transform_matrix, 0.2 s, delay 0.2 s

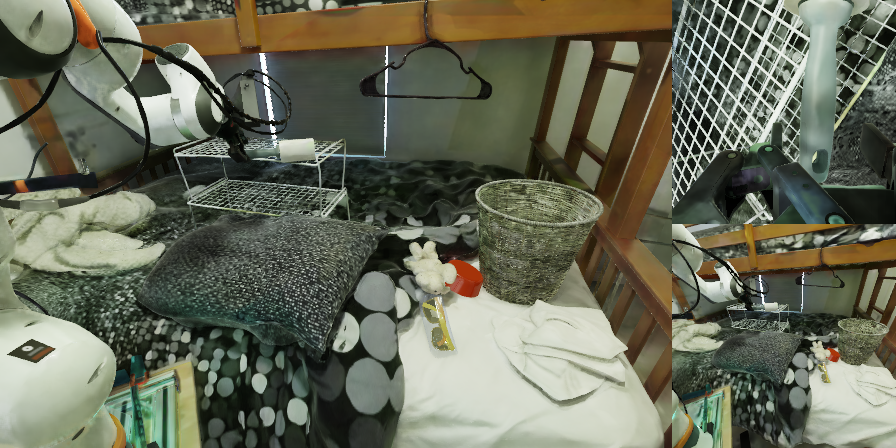R 371 605 410, 37 54 -75, -16 -76 -63, 61. Camera 241 -357 669, 33 81 -48, 91 -41 -6
matrix: 0.914 -0.160 0.372 0.371 -0.355 -0.760 0.544 0.605 0.196 -0.630 -0.752 0.410; gripper: 0.061

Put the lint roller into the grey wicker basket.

matrix: 0.905 -0.177 0.387 0.383 -0.378 -0.752 0.541 0.613 0.196 -0.636 -0.747 0.398; gripper: 0.060
